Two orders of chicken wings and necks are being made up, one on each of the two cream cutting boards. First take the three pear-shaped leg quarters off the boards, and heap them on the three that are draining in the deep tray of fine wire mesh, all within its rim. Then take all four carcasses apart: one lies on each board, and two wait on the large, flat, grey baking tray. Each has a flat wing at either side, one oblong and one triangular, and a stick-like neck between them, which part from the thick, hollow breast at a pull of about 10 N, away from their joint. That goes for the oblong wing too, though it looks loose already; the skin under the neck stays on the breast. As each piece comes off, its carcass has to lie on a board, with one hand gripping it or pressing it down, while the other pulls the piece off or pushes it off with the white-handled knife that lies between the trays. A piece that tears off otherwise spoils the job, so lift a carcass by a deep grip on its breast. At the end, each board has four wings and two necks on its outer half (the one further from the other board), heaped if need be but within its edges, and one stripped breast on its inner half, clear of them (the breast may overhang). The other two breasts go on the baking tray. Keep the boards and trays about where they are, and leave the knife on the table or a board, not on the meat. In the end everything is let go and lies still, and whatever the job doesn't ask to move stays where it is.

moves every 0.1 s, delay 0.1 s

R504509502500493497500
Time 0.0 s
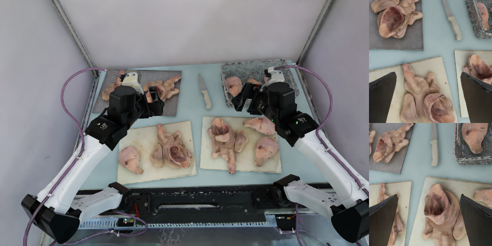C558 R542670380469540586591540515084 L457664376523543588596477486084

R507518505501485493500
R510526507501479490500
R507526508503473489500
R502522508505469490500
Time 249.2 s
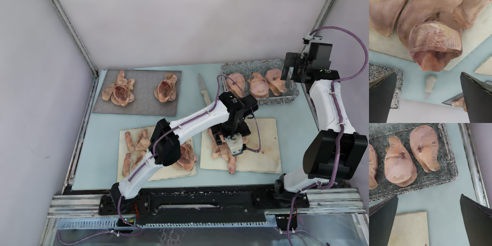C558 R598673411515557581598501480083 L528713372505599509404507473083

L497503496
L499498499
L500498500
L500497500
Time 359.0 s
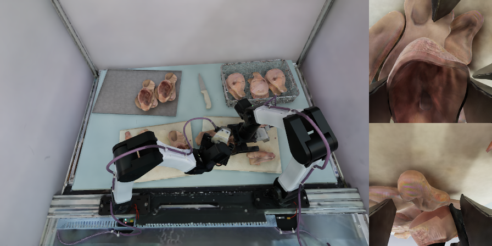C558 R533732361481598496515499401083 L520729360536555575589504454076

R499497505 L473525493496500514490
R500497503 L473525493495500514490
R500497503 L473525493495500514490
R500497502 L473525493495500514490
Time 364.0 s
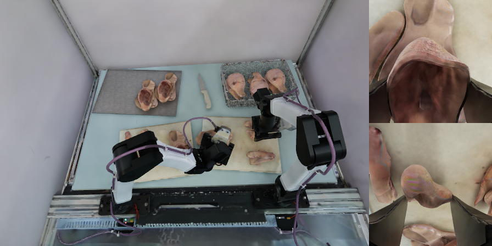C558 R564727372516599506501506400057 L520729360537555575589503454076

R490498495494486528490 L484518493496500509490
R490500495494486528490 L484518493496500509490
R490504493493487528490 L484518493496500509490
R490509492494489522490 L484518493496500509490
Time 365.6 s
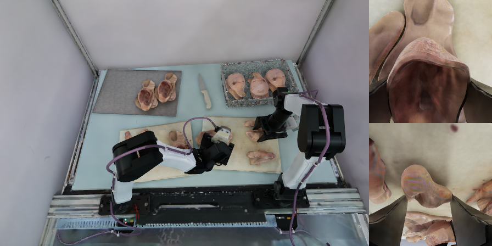C558 R565730371485599499514501401057 L520729360537555575589503454076

R494507494498499506527 L484518493496500509490
R495504496499499505527 L484518493496500509490
R496500499500499503524 L484518493496500509490
L484518493496500509490
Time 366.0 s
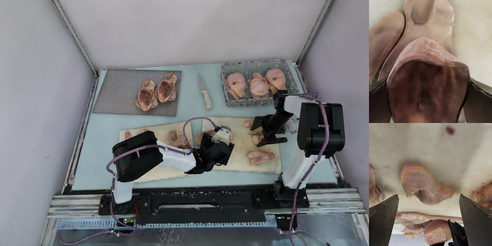C558 R563732370479598497515500401083 L520729360537555575589503454076

L484518493496500509490
R501501499 L484518493496500509490
R501501499 L484518493496500509490
R501501499 L484518493496500509490
R501501499 L484518493496500509490
R502501499 L484518493496500509490
L484518493496500509490
L484518493496500509490
L484518493496500509490
L484518493496500509490
L484518493496500509490
R500485500 L491514491496502506490
R500470500 L499510490496503503490
R500462501501499500500 L503508489496503501490
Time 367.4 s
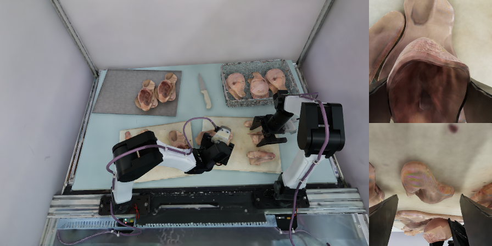C558 R563731369478597495515498401083 L520729360537555575589503454076

R500466504503499500500 L502508489496503501490
R500474504504499499500 L501509489496503502490
R486481505502498498500 L501509489496503502490
R472483510501496497500 L501509489496503502490
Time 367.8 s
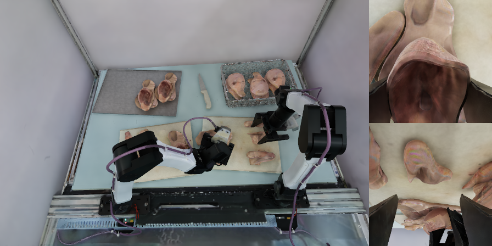C558 R563725369478597496515499401083 L520729360537555575589503454076

R461480516502495495500 L501509489496503502490
R465483515502496496500 L501509489496503502490
R467487514500499495500 L501509489496503502490
R467489512499500495500 L501509489496503502490
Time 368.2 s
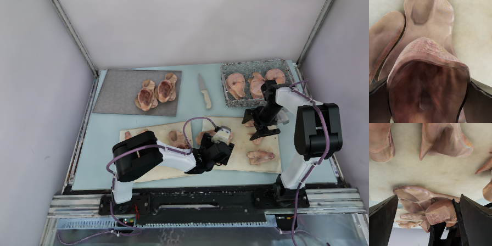C558 R553721373481598496523501403083 L520729360537555575589503454076

R461488515499499494500 L501509489496503502490
R466488512500498495500 L501509489496503502490
R467488512500499495500 L501509489496503502490
R468488511499500494500 L501509489496503502490
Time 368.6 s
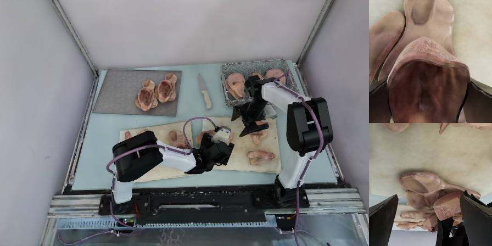C558 R542719376485599495528499404083 L520729360537555575589503454076

R462487514499499493500 L501509489496503502490
R466488510500498495500 L501509489496503502490
R466490507499498494493 L501509489496503502490
R466491504499499493493 L501509489496503502490
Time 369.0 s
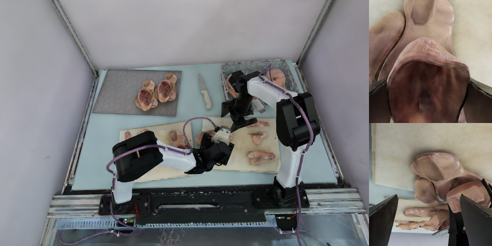C558 R530717380490599494532497405082 L520729360537555575589503454076

R460491507499498492494 L501509489496503502490
R467492503500498494500 L501509489496503502490
R469500493499498494500 L501509489496503502490
R473507486499498493500 L501509489496503502490
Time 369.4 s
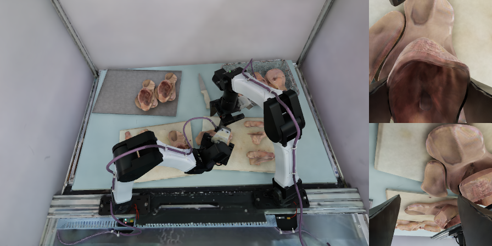C558 R519716382495600493536496407076 L520729360537555575589503454076

R469511484499497492500 L501509489496503502490
R471509488500498494500 L501509489496503502490
R477511491501499496500 L501509489496503502490
R486512496502501497500 L501509489496503502490
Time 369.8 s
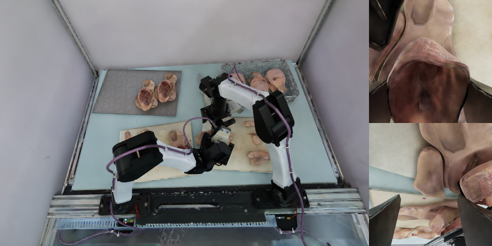C558 R511721376501600490540491409076 L520729360537555575589503454076

R490514500503501498500 L501509489496503502490
R492515500503501498500 L501509489496503502490
R494516500 L501509489496503502490
R494514500 L501509489496503502490
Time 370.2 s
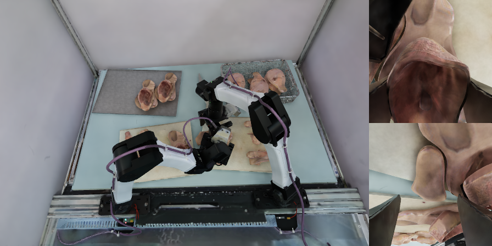C558 R509725376502600490539490409076 L520729360537555575589503454076

R494513501 L501509489496503502490
R495512501 L501509489496503502490
R495512501 L501509489496503502490
R495511501 L501509489496503502490
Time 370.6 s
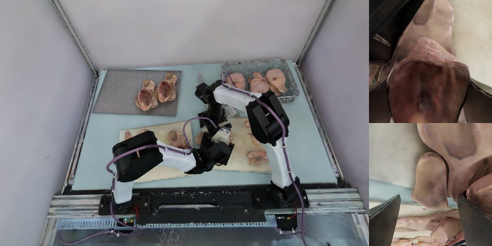C558 R509729376503600491539490408076 L520729360537555575589503454076

R495511501 L501509489496503502490
R495508500 L501509489496503502490
R496505500 L501509489496503502490
R496502500 L501509489496503502490
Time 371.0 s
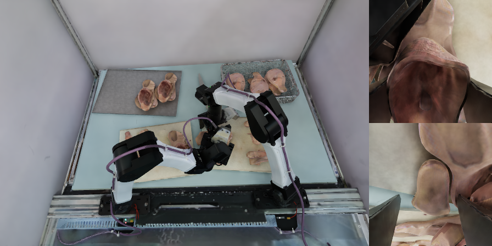C558 R509731376502600491539491408076 L520729360537555575589503454076

R496501499 L501509489496503502490
R496501499 L501509489496503502490
R496501499 L501509489496503502490
R496501499 L501509489496503502490
R498501500 L501509489496503502490
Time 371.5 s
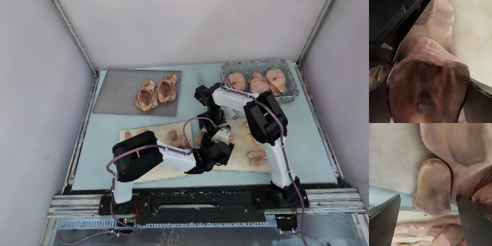C558 R508731376503600492539491408076 L520729360537555575589503454076

L501509489496503502490
L501509489496503502490
L501509489496503502490
L501509489496503502490
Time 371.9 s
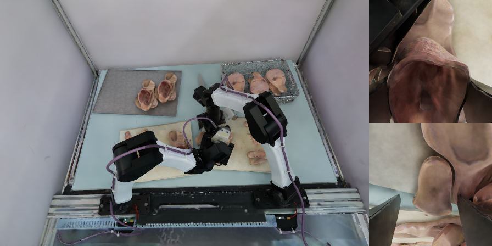C558 R508732376503600493539492408076 L520729360537555575589503454076

R501500500499500500460 L501509489496503502490
R501500500499500500460 L501509489496503502490
R501500500499500500465 L501509489496503502490
R498500503501500501480 L501509489496503502490
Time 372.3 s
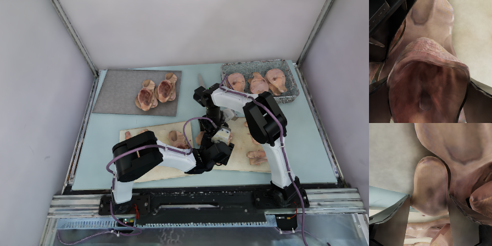C558 R508732375504600491539490408050 L520729360537555575589503454076

R498500503501500501480 L501509489496503502490
R498500503501500501480 L501509489496503502490
R481495509504499508490 L504507488495504500490
R464490515506499514490 L507506487495504499490
R445483520509498522490 L515501485495506496490
R427476527512497529490 L523496483495508492490
R399463532517494542490 L528492481495509490490
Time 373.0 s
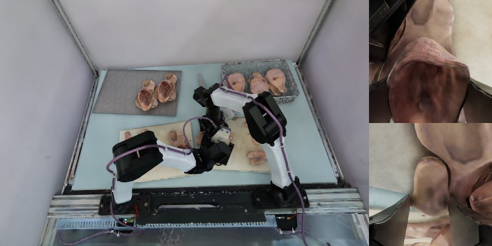C558 R508732375504599491539490408050 L520729360537555575589503454076

R372449537521492554490 L533489480494510487490
R393452534519493546490 L510502487495505498490
R448462515508497525490 L486516494497500508490
R486477505501500510490 L487516494497501508490
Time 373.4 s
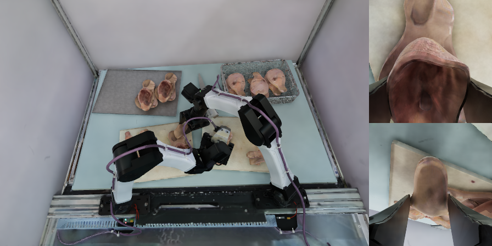C558 R480725381469595506544520413049 L520729360537555575589503454076

R499484503499501505490 L488515492496501508490
R498484502499501505490 L490515492497501507490
R497484501499500504490 L490514492497501507490
R497484500499500504490 L490514492497501507490
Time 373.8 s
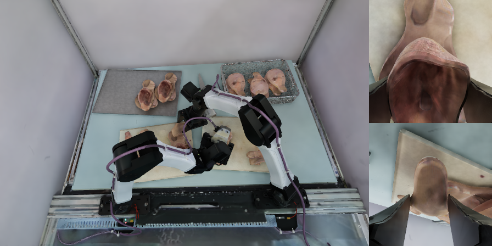C558 R481725382469595506543520412049 L520729360537555575589503454076

R497484500499500505490 L490514492497501507490
R496484501499500505490 L490514492497501507490
R496485502500500504490 L490514492496501507490
R496486502501500503490 L490514492497501507490
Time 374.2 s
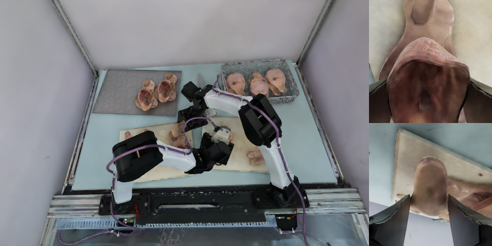C558 R481724382467594504543519412049 L520729360537555575589503454076

R497489501 L490514492497501507490
R498492499 L490514492497501507490
R499494499 L490514492496501507490
R499494499 L490514492496501507490
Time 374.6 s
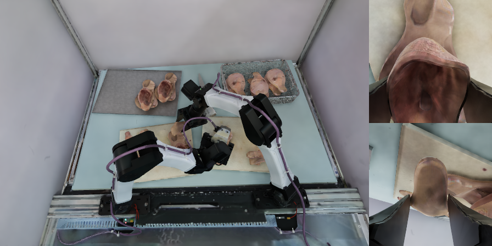C558 R480723382466594504543519412049 L520729360537555575589503454076

R499495500 L490514492497501507490
R500497499 L490514492497501507490
L490514492497501507490
R500503499 L490514492496501507490
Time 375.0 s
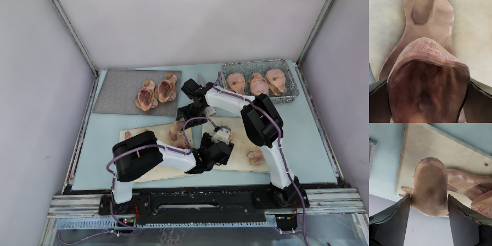C558 R480720383465593505542521412049 L520729360537555575589503454076

R500503499 L490514492497501507490
R501503499 L490514492497501507490
R501503500 L490514492497501507490
R501503500 L490514492497501507490
R501503500 L490514492496501507490
R501503499 L490514492496501507490
R501503500 L490514492497501507490
R501503500 L490514492497501507490
R516501501499502498490 L490514492497501507490
R531499501498503496490 L490514492497501507490
R544497501497505494490 L490514492497501507490
R538493504498504496490 L490514492496501507490
R539491504499503495490 L490514492496501507490
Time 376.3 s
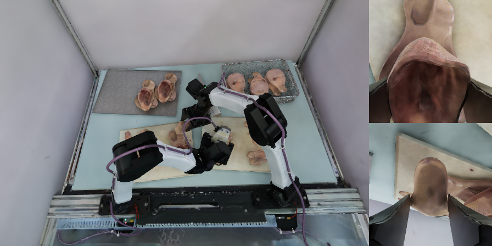C558 R488720383468595504538516409049 L520729360537555575589503454076

R541493502499502494490 L490514492496501507490
R548497498497503492490 L490514492497501507490
R540499498497502493490 L490514492497501507490
R542498499497502493490 L490514492497501507490
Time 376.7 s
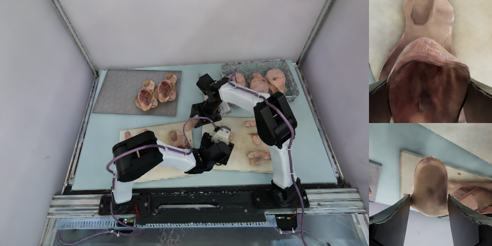C558 R497718384471596504535514407049 L520729360537555575589503454076

R543499497497502493490 L490514492497501507490
R550499495496502492490 L490514492497501507490
R541500495497502493490 L490514492496501507490
R542500494497501493490 L490514492496501507490
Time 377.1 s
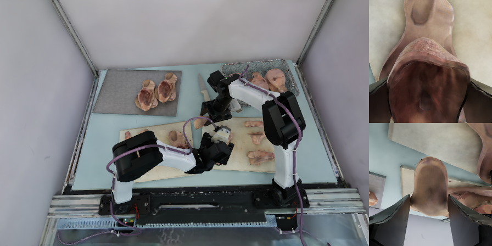C558 R509716386475597503531511405049 L520729360537555575589503454076

R543502491496501492490 L490514492497501507490
R549503490495502492490 L490514492497501507490
R541503491496502493490 L490514492497501507490
R542504490496502492490 L490514492497501507490
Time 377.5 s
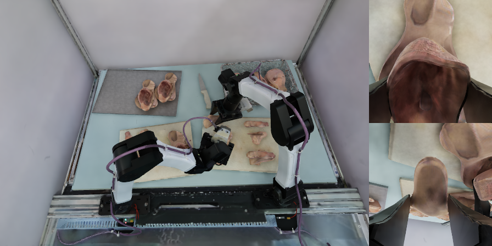C558 R520715385479598502527507404049 L520729360537555575589503454076

R543506487496501492490 L490514492497501507490
R549507485495502491490 L490514492496501507490
R541507487495501493490 L490514492496501507490
R542507486495501492490 L490514492496501507490
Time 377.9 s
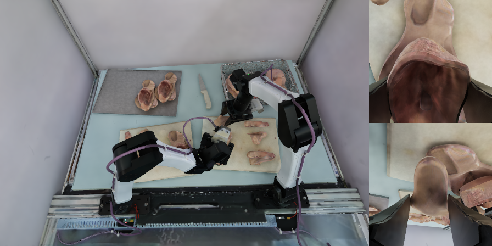C558 R533716384484599500522504402049 L520729360537555575589503454076

R541509483495501492490 L490514492497501507490
R548511478494502491490 L490514492497501507490
R540509482494501492490 L490515492497501507490
R540509483495501492490 L490514492497501507490
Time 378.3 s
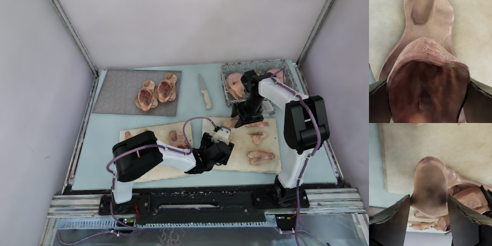C558 R542717381488599499518501402049 L520729360537555575589503454076

R540510481494500492490 L490514492497501507490
R547513477493502492490 L490514492496501507490
R539510482495501493490 L490514492496501507490
R537512482495501492490 L490514492497501507490
